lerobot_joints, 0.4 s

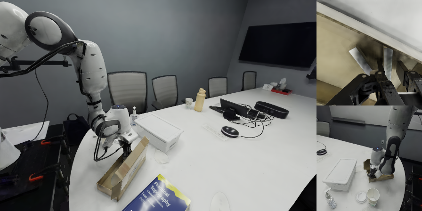R joints -2 51 -7 -125 -16 182 35, 515 -67 21, 9 -8 -99, 44 90 -3, 27. Camera 350 -624 648, 48 77 -42, 86 -50 6
{"j1.pos": -1.8, "j2.pos": 50.6, "j3.pos": -6.9, "j4.pos": -124.8, "j5.pos": -16.1, "j6.pos": 181.9, "j7.pos": 35.0, "grip.pos": 30}

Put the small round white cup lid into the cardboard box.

{"j1.pos": -2.7, "j2.pos": 44.0, "j3.pos": -5.9, "j4.pos": -128.5, "j5.pos": -16.5, "j6.pos": 178.6, "j7.pos": 34.3, "grip.pos": 30}
